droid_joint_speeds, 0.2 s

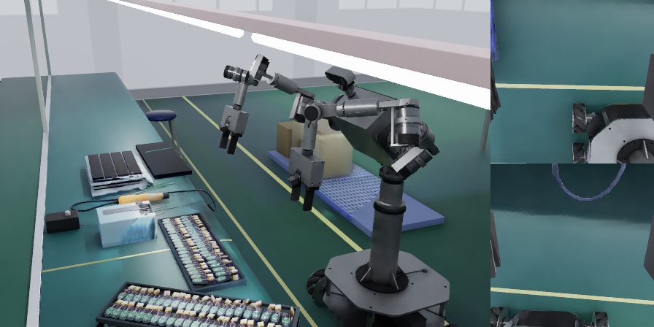R joints 70 74 -11 -44 98 96 49, 770 -128 200, 28 2 -96, 4 -100 -1, 72. L joints 92 -41 -130 -87 -115 76 -50, 694 367 158, 8 -1 -100, 0 -100 1, 72. Base. Camera 1410 1643 820, -35 -87 -34, -93 38 0

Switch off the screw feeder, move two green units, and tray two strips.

[0.00, 0.00, 0.00, 0.00, 0.00, 0.00, 0.00, 0.00, 0.00, 0.00, 0.00, 0.00, 0.00, 0.00, 0.00, 0.00, 0.049, 0.011, 0.00]
